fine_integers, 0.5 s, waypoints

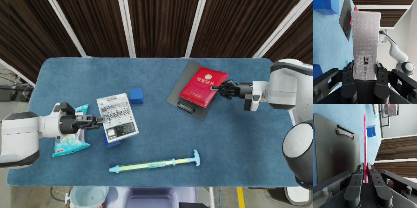R 613 -295 109, 20 90 -38, 20 34 92, 6. L 407 193 171, 16 -99 -6, 1 -6 100, 39. Camera 223 -23 831, 38 1 -92, 5 -100 1
61304,-29497,10886,4348,25230,17195,593,40746,19322,17134,16256,1313,1196,3871

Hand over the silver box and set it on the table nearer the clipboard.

66985,-28297,10114,3030,26420,17746,28,45253,14436,17228,15712,337,304,0
